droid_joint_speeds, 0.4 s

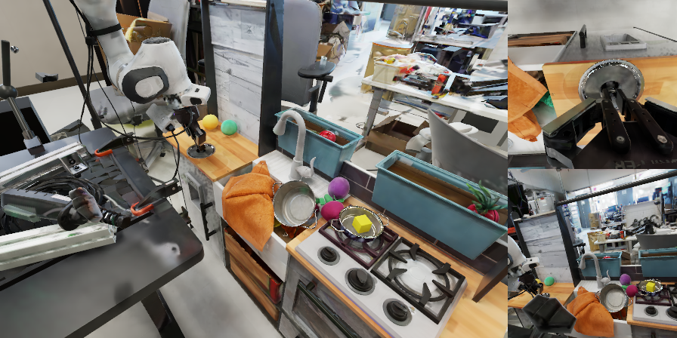R joints 26 50 -6 -121 24 183 0, 554 150 173, 22 0 -98, 2 100 0, 16. Camera 238 -545 633, 50 63 -60, 79 -62 1

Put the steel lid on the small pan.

[-0.22, -0.10, 0.01, -0.01, -0.08, -0.08, -0.14, 1.00]
